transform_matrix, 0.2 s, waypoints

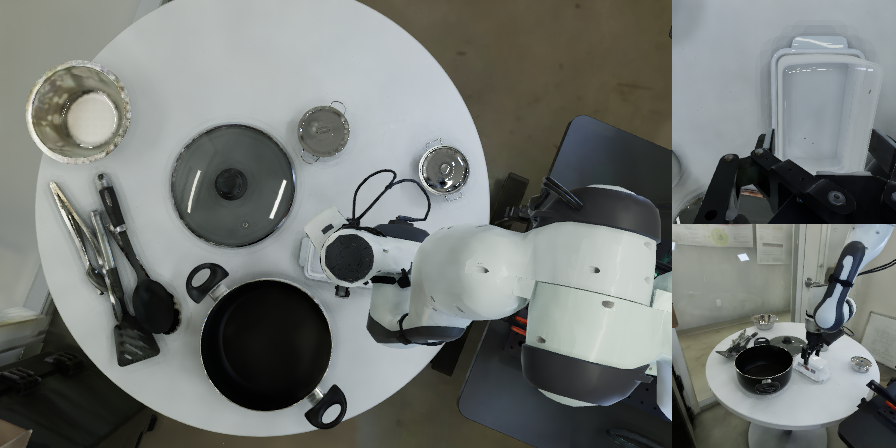R 477 90 62, 0 0 -100, -23 97 0, 88. Camera 486 94 1393, 3 -4 -100, -93 -38 -1
matrix: -0.974 -0.228 0.000 0.477 -0.228 0.974 0.004 0.090 -0.001 0.004 -1.000 0.062; gripper: 0.088

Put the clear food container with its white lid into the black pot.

matrix: -0.972 -0.236 -0.001 0.478 -0.236 0.972 -0.005 0.089 0.003 -0.005 -1.000 0.060; gripper: 0.048
